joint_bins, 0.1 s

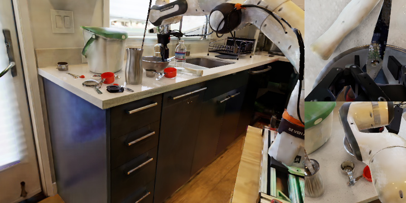R joints -17 55 -18 -48 7 101 -70, 685 -375 60, -9 -13 -99, -65 76 -4, 47. Camera 137 754 273, 45 -82 -35, -86 -50 7

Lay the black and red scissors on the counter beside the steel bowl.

128 127 128 127 128 129 128 142
